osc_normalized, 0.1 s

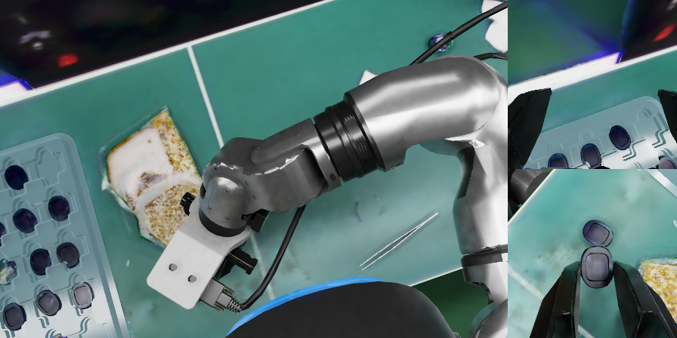R 153 71 49, -34 37 -87, 76 65 -2, 23. L 359 279 108, 73 -30 -61, -36 -93 3, 82. Camera 114 28 661, 20 -7 -98, -32 -95 0

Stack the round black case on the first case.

[0.001, -0.003, -0.004, 0.000, 0.000, 0.000, 0.69, 0.000, 0.000, 0.000, 0.000, 0.000, 0.000, -1.00]
